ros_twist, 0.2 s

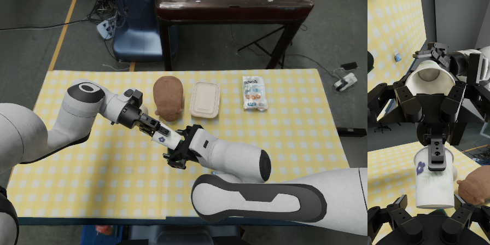R 437 1 197, 37 71 -60, 88 -47 -1, 85. L 457 21 231, -46 -86 -24, -11 -21 97, 66. Camera 234 -42 864, 39 0 -92, -3 -100 -1

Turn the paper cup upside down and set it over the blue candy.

right_twist: {linear: {x: -0.002, y: 0.000, z: 0.000}, angular: {x: 0.00, y: 0.00, z: 0.00}}
right_gripper: {position: 0.085}
left_twist: {linear: {x: 0.000, y: 0.000, z: 0.000}, angular: {x: 0.00, y: 0.00, z: 0.00}}
left_gripper: {position: 0.066}
